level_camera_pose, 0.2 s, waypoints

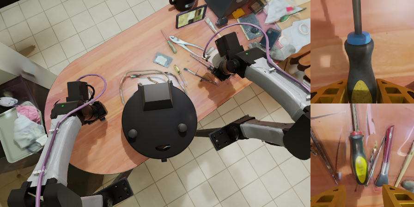R 288 687 279, 15 94 30, 61 -33 72, 36. L -243 718 90, 2 99 11, 87 -7 49, 26. Camera 775, 0 98 18, 100 0 0
R572672320515594530561467572036 L439679272502599511587493549026

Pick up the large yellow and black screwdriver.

R574676318521594526557467575037 L439682269500600499588501547000
